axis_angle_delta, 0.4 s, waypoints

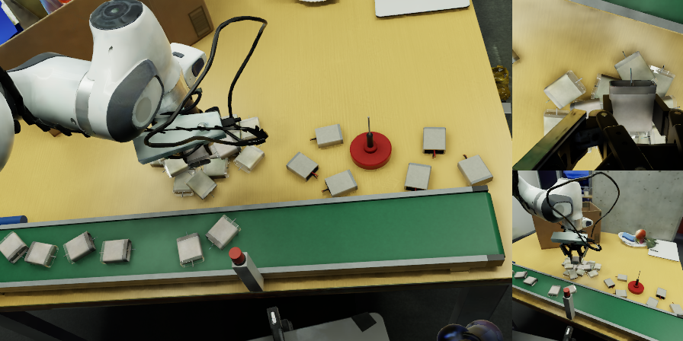R 643 23 120, 3 2 -100, -19 98 1, 40. Camera 109 -225 871, 53 16 -84, -6 -97 -22

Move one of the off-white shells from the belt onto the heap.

position: 6.0 -3.2 -5.7; rotation: -0.09 0.12 -0.99 12.0; gripper: 0.1
